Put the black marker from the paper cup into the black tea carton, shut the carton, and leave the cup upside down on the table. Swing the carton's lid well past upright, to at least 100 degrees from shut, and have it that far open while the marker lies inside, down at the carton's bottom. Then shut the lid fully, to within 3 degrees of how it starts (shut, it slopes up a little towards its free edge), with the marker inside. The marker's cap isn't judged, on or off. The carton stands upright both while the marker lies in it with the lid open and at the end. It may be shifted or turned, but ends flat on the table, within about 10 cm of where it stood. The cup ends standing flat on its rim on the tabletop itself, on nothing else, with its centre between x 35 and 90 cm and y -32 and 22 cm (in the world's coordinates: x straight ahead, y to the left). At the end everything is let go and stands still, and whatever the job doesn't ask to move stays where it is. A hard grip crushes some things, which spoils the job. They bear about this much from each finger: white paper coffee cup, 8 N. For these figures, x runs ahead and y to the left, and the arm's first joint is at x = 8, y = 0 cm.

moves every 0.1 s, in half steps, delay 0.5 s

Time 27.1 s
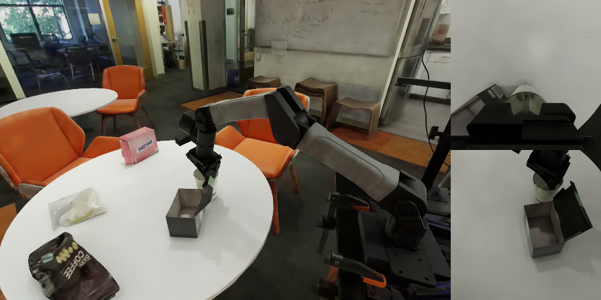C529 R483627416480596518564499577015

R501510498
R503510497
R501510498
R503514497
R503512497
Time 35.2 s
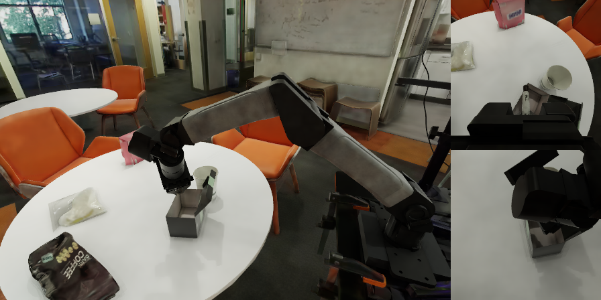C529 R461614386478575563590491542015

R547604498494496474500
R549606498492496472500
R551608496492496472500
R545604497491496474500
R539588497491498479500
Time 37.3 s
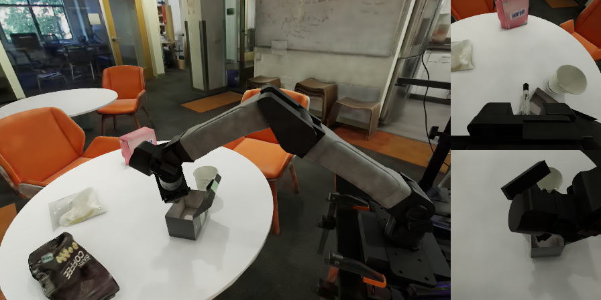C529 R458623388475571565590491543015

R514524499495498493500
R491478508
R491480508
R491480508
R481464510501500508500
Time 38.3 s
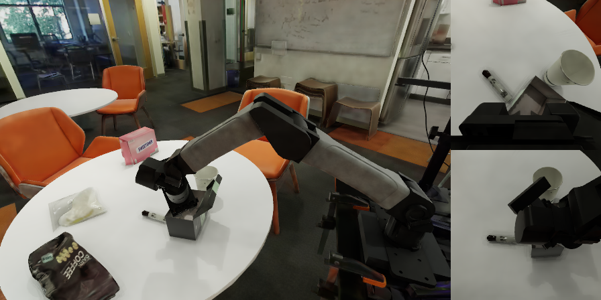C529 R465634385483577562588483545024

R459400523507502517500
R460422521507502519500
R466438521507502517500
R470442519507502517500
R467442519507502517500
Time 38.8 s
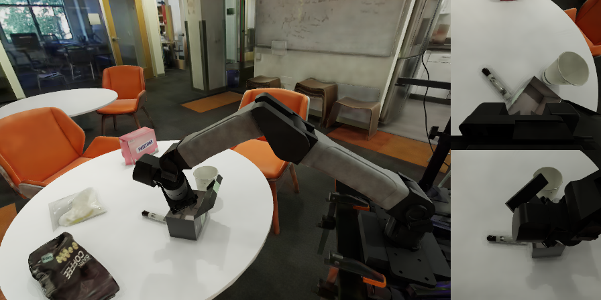C529 R466630385487579560586479546024

R467442519506504518500
R469444518507504517500
R481458513505502512500
R491470508505502507500
R496476505503502505500
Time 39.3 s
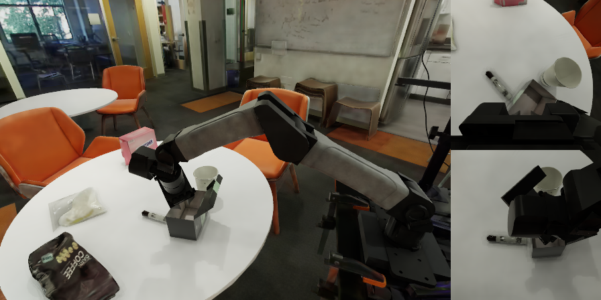C529 R465626385487579560586479547024

R496476505
R497476503
R496478502
R496480502
R499490502
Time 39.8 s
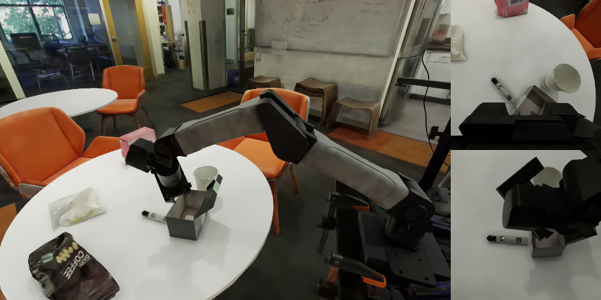C529 R461622387483578561587483546024

hold
R501506498
R501506498
R501506498
R503506500
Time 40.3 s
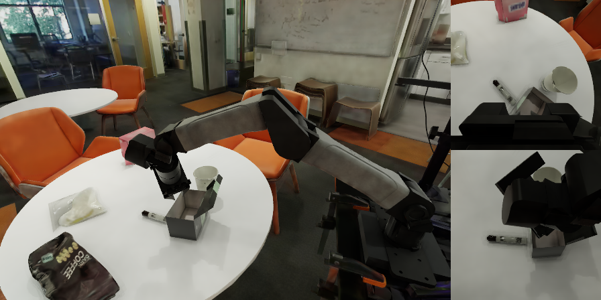C529 R460619388482576562588484545024

R501504498
R503504500
R501504498
R501504498
R501504498
R496506502499484502512
R489506504497468503512
R492506503494454498505
R493500502493446496500
R490498499491440498500
R490498494491438498500
R488500492493436496500
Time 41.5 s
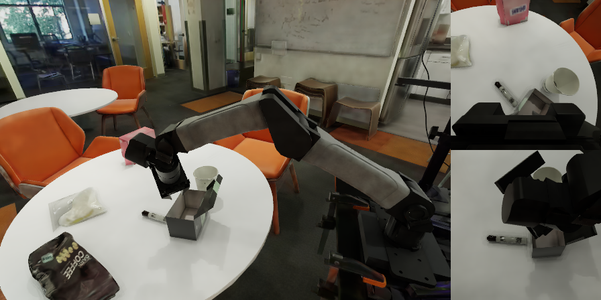C529 R459619388478575562587487547035

R485504490493436499500
R485506490493436499500
R485504490494436500500
R484506491495434503500
R482508490493434505500
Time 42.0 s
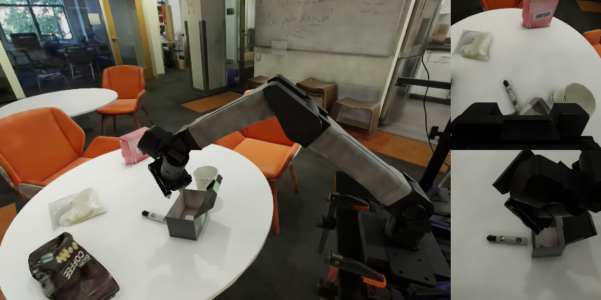C529 R456619391457576549569492572037

R484522488495444503500
R485538487496454502500
R486556485497468500500
R492576485497478497500
R509578484495486493500
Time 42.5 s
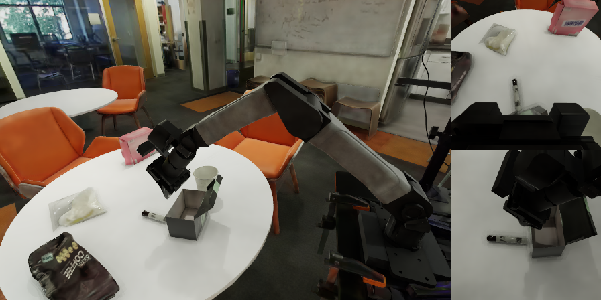C529 R454620393443576532544495590037

R524574481495490490500
R538562480495492490500
R548552478495492490500
R550532479497494495500
R552516479498494496500
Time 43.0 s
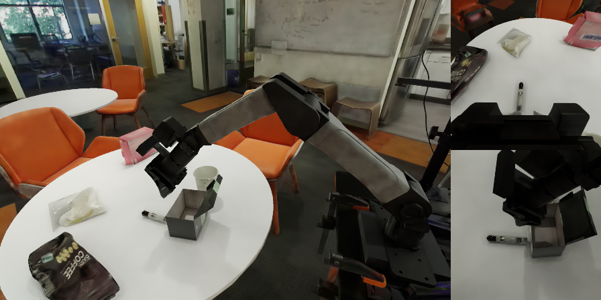C529 R451621393435573519526498597037

R551516481497496495500
R550516482497496495500
R534514485498496496500
R526514488498496496500
R505514491498496496500
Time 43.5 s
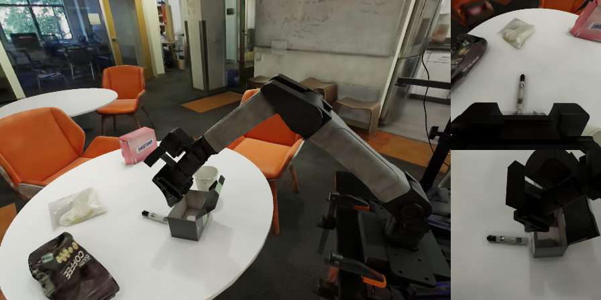C529 R457627391435574517524498597037

R490514494498496496500
R467514495498498499500
R446516498500502500500
R443526496500504500500
R458544490497506497500
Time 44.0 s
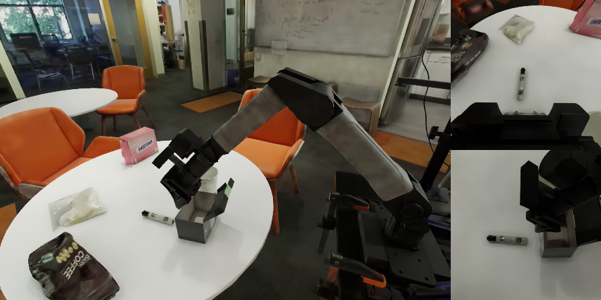C529 R462627389436575517524498597037

R468552482497504495500
R471550478497504495500
R474546478
R477540480500504497500
R479540482
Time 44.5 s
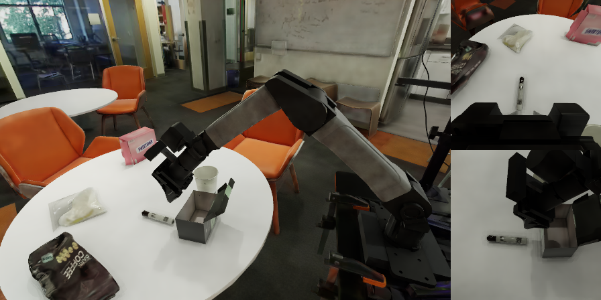C529 R455623392434573519526499597037

R479544482
R479546482500502494500
R486546480500502494500
R493546478498500493500
R497544479498498493500
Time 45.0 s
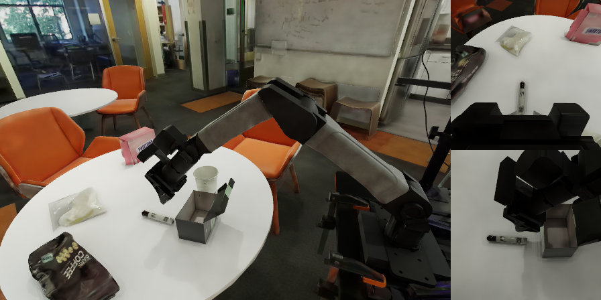C529 R450625392434572521530499595037

R496542480498498493500
R496542480500498494500
R497542482500498494500
R500540482500498494500
R499524486
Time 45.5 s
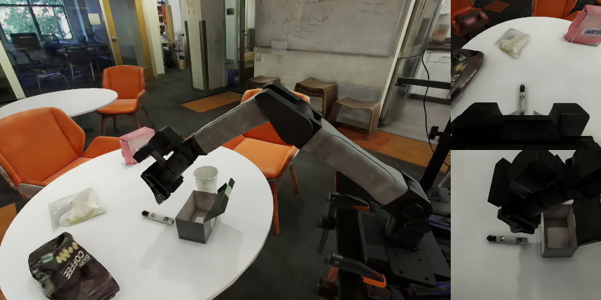C529 R447625392434572523532499595037

R497506497
R495492503
R496492505
R499492504
R497492503
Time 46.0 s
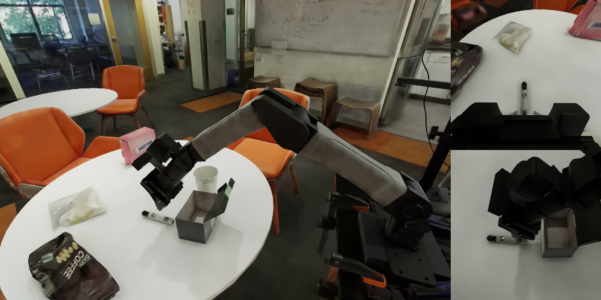C529 R447631389437574522532499595037

R497494503
R499494504
R500496503
R500496503
hold
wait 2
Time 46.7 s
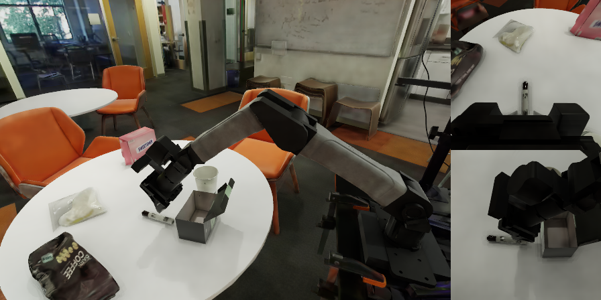C529 R447631389436574522531498595037

R508520497498498499500
R514538493498498496500
R519546490497498492500
R526564488495498490500
R523574488497498492500
R526576488495498490500
R530580486495498488500
R529574488495498488500
R526568488494498489500
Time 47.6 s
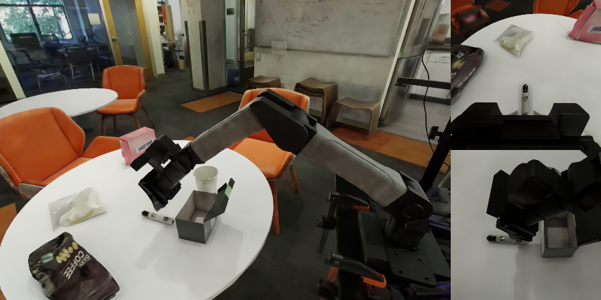C529 R445630390434571523532498595037

R526566488495498490500
R523562488497498492500
R525558487495498490500
R527562487495498488500
R526566488495498490500
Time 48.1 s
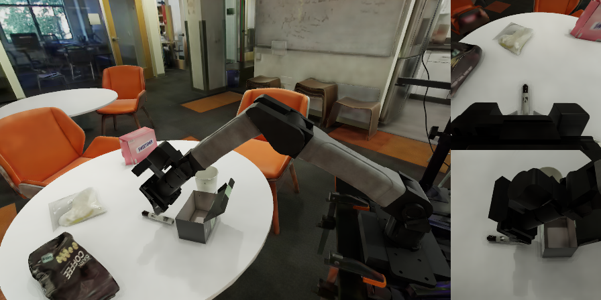C529 R445635390433571523532498595037

R523560488495498490500
R523550488495498490500
R525544487495498490500
R523542488495498490500
R523542488495498490500
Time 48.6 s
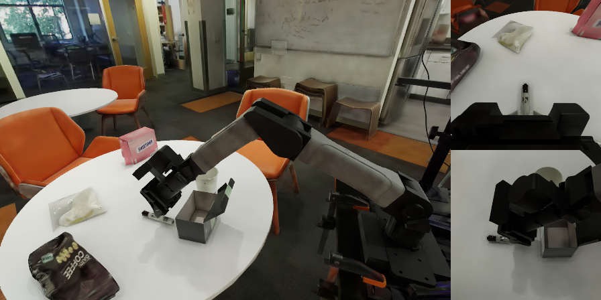C529 R444639390433570524532498595037

R523542488495498490500
R523540488495498490500
R521532491497498492500
R512518495
R504504495
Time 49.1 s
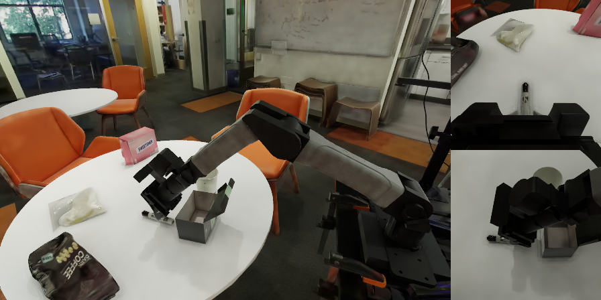C529 R444640390433570524532498595037

hold
R503500497500498500495
R501500498500498500495
R503502500500500500491
R503500500500500500491
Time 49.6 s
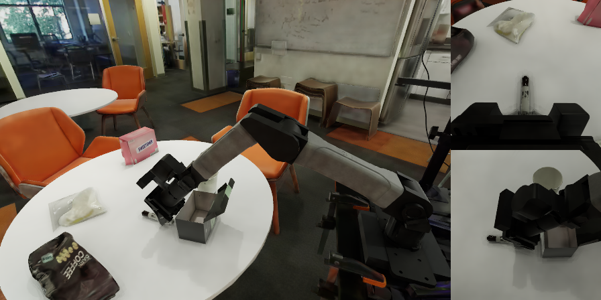C529 R447645389435573523532498595037

R503502500498500499491
R503500497498498499491
R503500497498498499495
R501500496498498499493
R501500496498498499495
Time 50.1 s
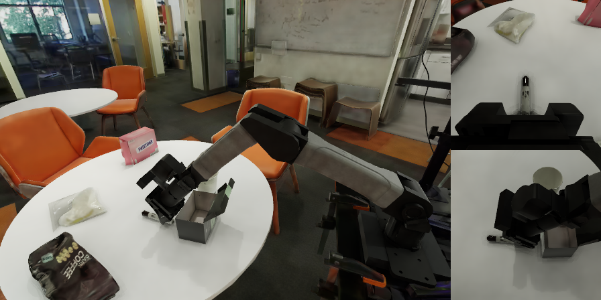C529 R447645389435573522531499595024

R503500497498498499495
R501500498500500500505
hold
hold
hold
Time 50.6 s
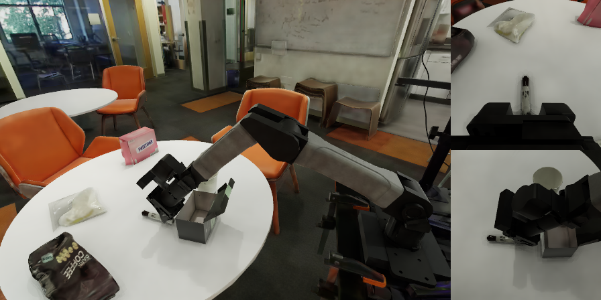C529 R447645389435573523531499595015

R496484502
R490470502500500503500
R482438506502500504500
R471406509502500507500
R470368511499504510500
R463332515498510514500
R452338519502510523500
R434350525507508532500
R457354519500518524500
R487358509491526511500
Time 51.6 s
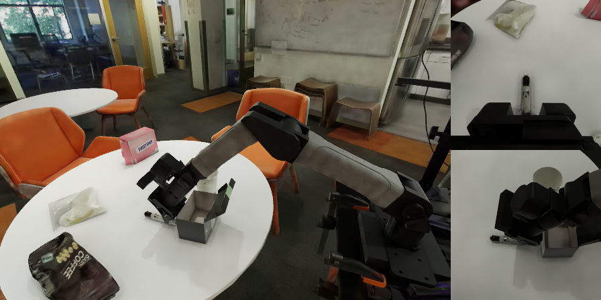C529 R451644387442579519531499595015

R500352506483536507500
R473356516494532519500
R473352519494536522500
R491356516493540515500
R508358512489546509500
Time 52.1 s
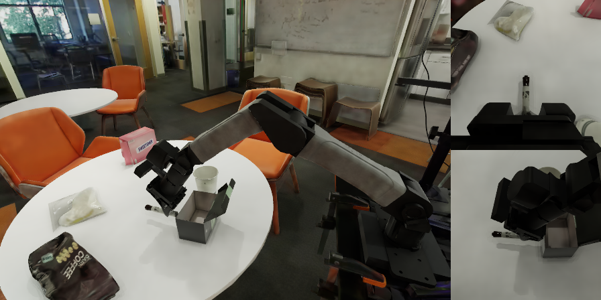C529 R453635386447583517535503594015

R507360517492550509500
R507362519493554508500
R507366519496556507500
R507374519498556509500
R507382519501556508500
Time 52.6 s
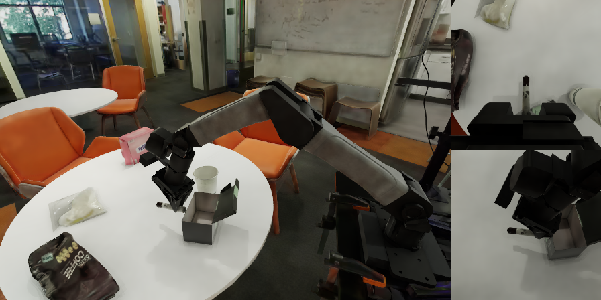C529 R462625380461591513552510585015

R508390518502556507500
R504402520505556504500
R500414521506556502500
R484426528511542512500
R475456532511536512500
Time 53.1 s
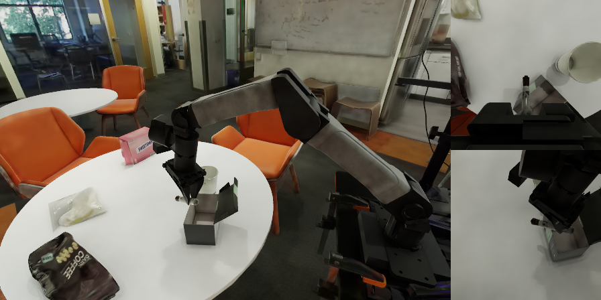C529 R473614376480597510576508565015

R482474530512530508500
R481480528510528506500
R481486528510520506500
R479492530510518506500
R482496530510518504500
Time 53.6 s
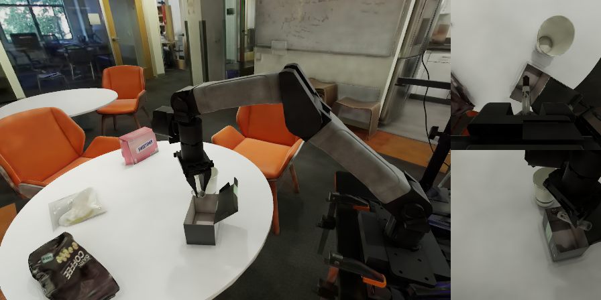C529 R479606374494599509591502541015

R484500528510518501500
R484502528510520501500
R482500530510518504500
R481494528510514506500
R479486530512510508500
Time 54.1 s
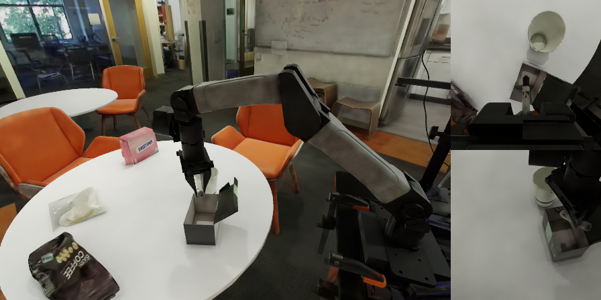C529 R479606374497600510595500531015

R478482531512508510500
R478484531512506510500
R481484528512506508500
R483484525511504509500
R488490516508502507500
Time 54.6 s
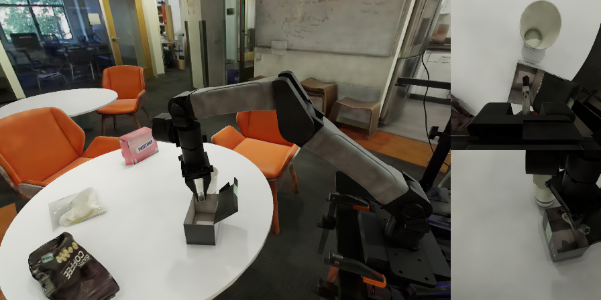C529 R480609374503600509597495524015

R498496506
R502496501
R500496500
R501496498
R503496497
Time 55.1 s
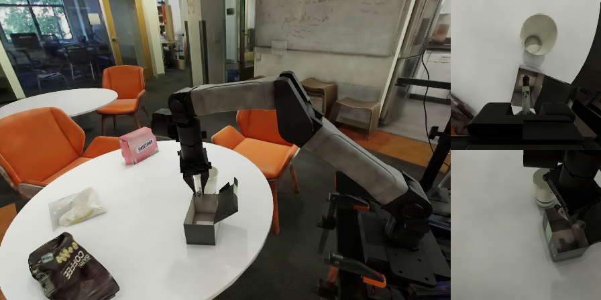C529 R478607377500599513598497521015

R503496497
R501492498
R497488500
R497488500
R497488500
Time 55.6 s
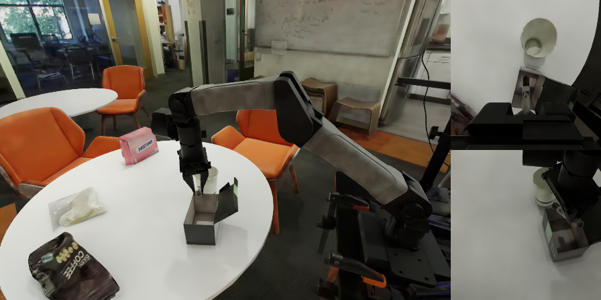C529 R477608378499599514598498521015

R497488500
R497490500
R497492500
R498494499
hold
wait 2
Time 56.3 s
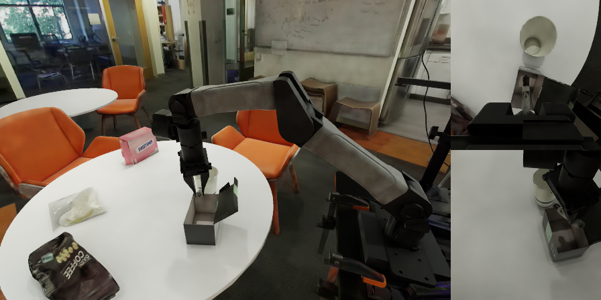C529 R478608378500599514598497521015

R516502488500490494500
R534504476498480490500
R538516475499470489500
R534528479501462487500
R522542487501466490500
R515552489502472491500
R505552494502480494500
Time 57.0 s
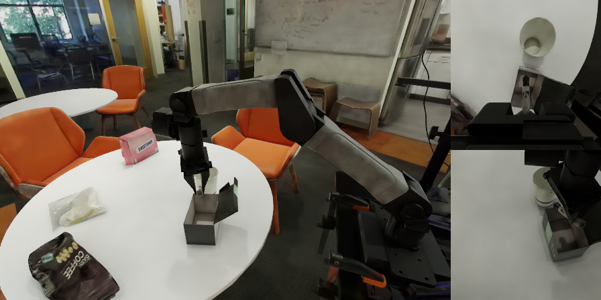C529 R479607377500599513598497522015

R501552493502486494500
R494554498504490495500
R494564498501492493500
R500574497501492490500
R501586498499494489500
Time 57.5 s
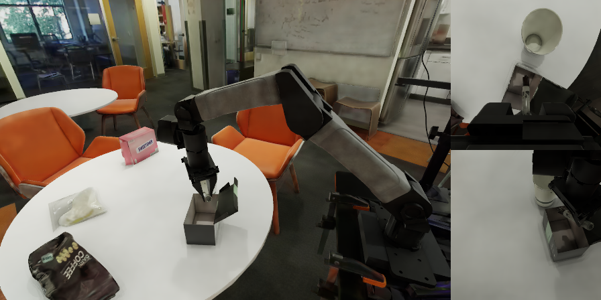C529 R484612376501599513593494536015

R503590497499494486500
R507586498497494485500
R505572497499494489500
R503562497499496492500
R503556497501496493500
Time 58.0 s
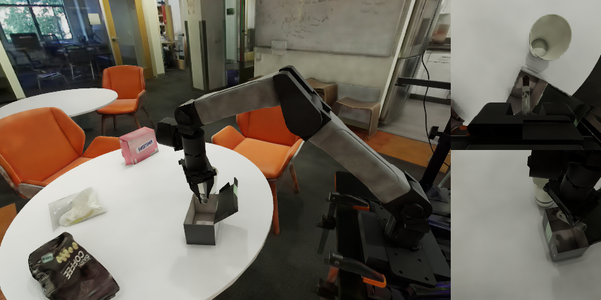C529 R480615378496599515592498538015

R507560495499496489500
R508566494499496489500
R508568494499496489500
R505566497499496492500
R507562495499496492500
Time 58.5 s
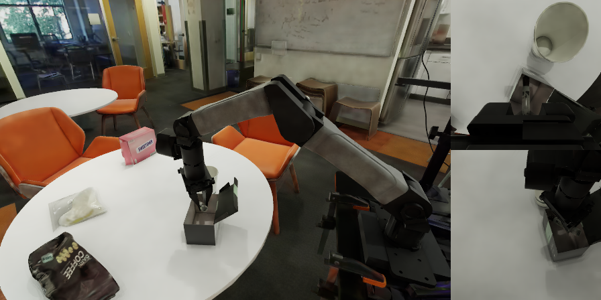C529 R479622378497599515592497539015

R511560494499496489500
R515558489498496487500
R515558492498496487500
R515554492499496489500
R513552491499496489500
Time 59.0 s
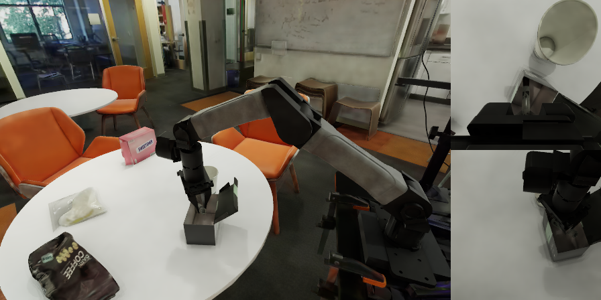C529 R478625379496599516592498539015

R513552491498496487500
R517548493498496487500
R510530495499496492500
R500504497
R493492499
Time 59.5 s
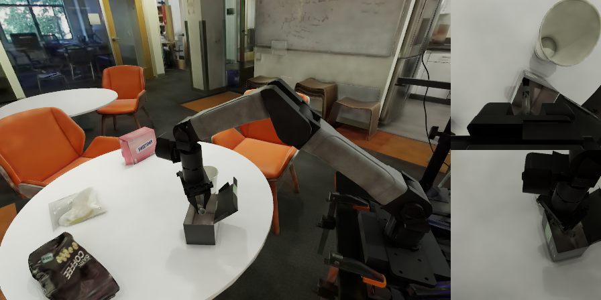C529 R478626379496599516592498539015

R493492499
R494494498
R498496496
hold
hold
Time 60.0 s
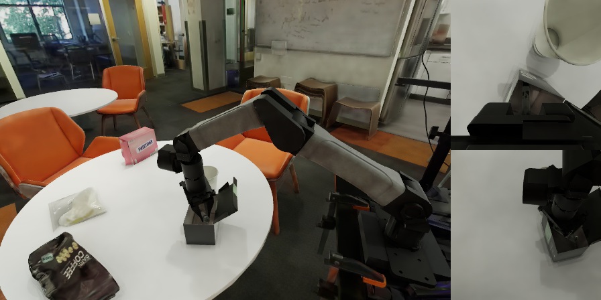C529 R480633379502599515591493540015

hold
hold
R500498500500502500514
R500498500500502500511
R500498500500500500507
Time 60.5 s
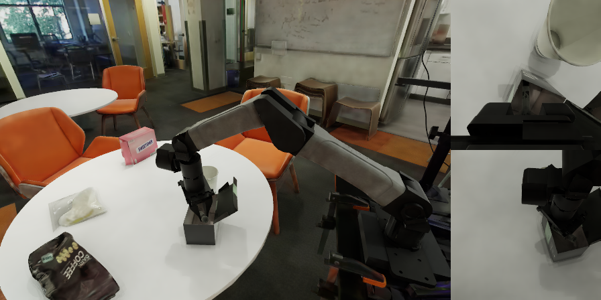C529 R479632378501599515591493541015

hold
hold
hold
hold
hold
hold
